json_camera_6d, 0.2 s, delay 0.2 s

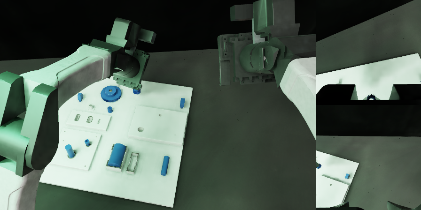R 180 -59 691, -11 -12 99, 99 -9 9, 70. L -64 -53 874, 25 3 97, 92 30 -24, 12. Camera 717, 0 -63 -78
{"right": {"position": [0.180, -0.059, 0.691], "rotation": [-0.074, -0.988, -0.132, 0.992, -0.086, 0.095], "gripper": 0.070}, "left": {"position": [-0.064, -0.053, 0.874], "rotation": [0.302, -0.952, -0.048, 0.921, 0.305, -0.244], "gripper": 0.012}}

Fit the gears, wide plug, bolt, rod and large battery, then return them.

{"right": {"position": [0.180, -0.059, 0.691], "rotation": [-0.073, -0.988, -0.134, 0.992, -0.086, 0.095], "gripper": 0.069}, "left": {"position": [-0.049, -0.043, 0.872], "rotation": [0.302, -0.946, -0.119, 0.909, 0.323, -0.262], "gripper": 0.000}}
